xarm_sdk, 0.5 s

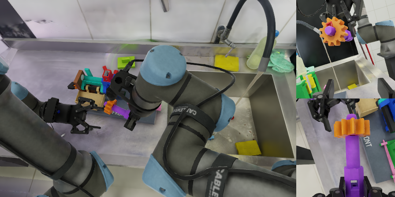R 304 100 463, 7 31 -95, 94 -34 -4, 29. L 323 236 384, -8 -100 5, -96 6 -27, 67. Camera 73 10 1020, 47 8 -88, 9 -100 -4
right.set_servo_cartesian([303.7, 99.9, 463.2, -177.6, -18.2, 69.4])
right.set_gripper_position(282)
left.set_servo_cartesian([323.1, 235.6, 383.6, -79.0, -74.3, 164.9])
left.set_gripper_position(646)

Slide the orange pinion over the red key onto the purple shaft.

right.set_servo_cartesian([310.5, 103.4, 458.5, -175.7, -19.6, 63.5])
right.set_gripper_position(1)
left.set_servo_cartesian([323.1, 235.7, 383.6, -79.1, -74.3, 165.0])
left.set_gripper_position(645)
